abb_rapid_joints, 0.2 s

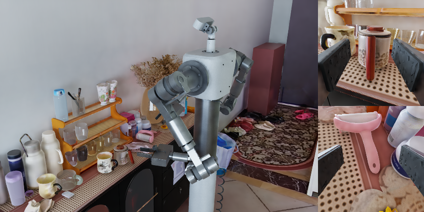R joints 113 -71 -98 -90 65 81 -67, 452 -178 106, 31 72 -62, 95 -26 17, 68. L joints -53 -92 147 -85 126 84 -114, 282 252 95, 94 34 -1, 34 -94 4, 48. Camera -710 1446 944, 55 -76 -34, -81 -59 0
T_ROB_R: MoveAbsJ [113.3,-70.9,-98.0,-89.8,64.7,80.7,-66.9], vmax, fine, tool0;
T_ROB_R: g_MoveTo 67.6;
T_ROB_L: MoveAbsJ [-53.0,-92.3,146.7,-85.2,125.8,84.3,-114.2], vmax, fine, tool0;
T_ROB_L: g_MoveTo 48.1;

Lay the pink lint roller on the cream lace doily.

T_ROB_R: MoveAbsJ [113.8,-73.3,-99.6,-82.6,69.1,77.1,-76.0], vmax, fine, tool0;
T_ROB_R: g_MoveTo 65.3;
T_ROB_L: g_MoveTo 49.0;
